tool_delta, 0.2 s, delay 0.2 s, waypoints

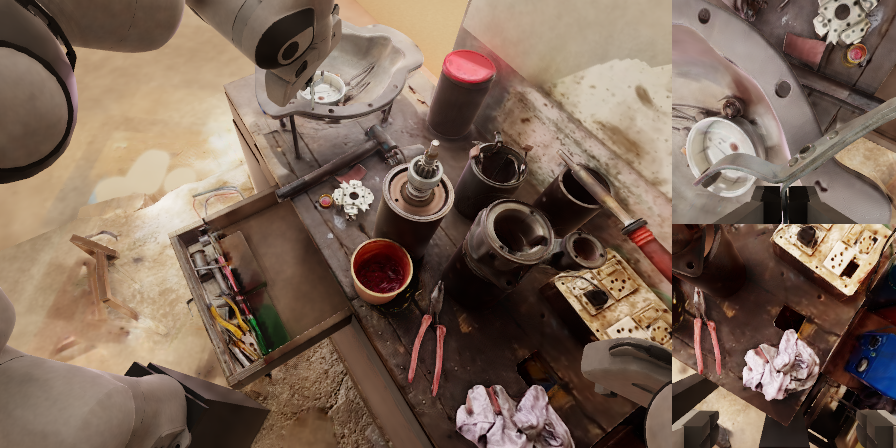R 357 455 13, -1 100 -2, 89 0 -46, 78. L -59 522 620, -8 97 24, -56 16 -81, 4. Camera 770, 1 88 48, 100 -1 0

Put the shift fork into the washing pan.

L426392568503492492496
